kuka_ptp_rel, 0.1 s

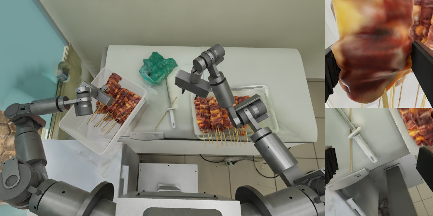R joints 166 -97 -112 -53 17 130 65, 489 -87 317, 0 0 -100, -44 -90 0, 66. L joints 18 40 -7 -115 -58 90 -49, 516 382 213, 31 -5 -95, -51 -85 -12, 51. Camera 72 42 1310, 32 1 -95, 2 -100 0

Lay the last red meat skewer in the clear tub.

R: GRIP(65.3)
L: PTP_REL {A1 0.65, A2 -2.10, A3 5.49, A4 0.65, A5 4.64, A6 -5.54, A7 -0.62}
L: GRIP(44.0)
